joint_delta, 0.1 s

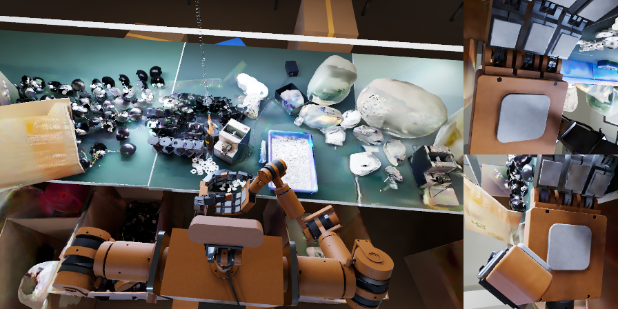R joints 142 -95 -125 -71 38 107 133, 422 52 107, 17 94 31, 76 -32 57, 114, tips -130 -32 146, -226 -161 107, -204 -194 104, -175 -220 94. L joints -81 -88 -33 91 96 -56 -4, 382 11 114, -10 -98 15, 63 -18 -75, 111, tips -132 43 140, -204 168 110, -179 197 109, -150 222 99. Camera -100 -12 1269, 52 2 -86, 8 -100 2

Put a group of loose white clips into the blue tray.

R494511501484501505502500t500499500i500500500m500500500r501500500 L505528509524493516498499i500500500m500500499r500500500
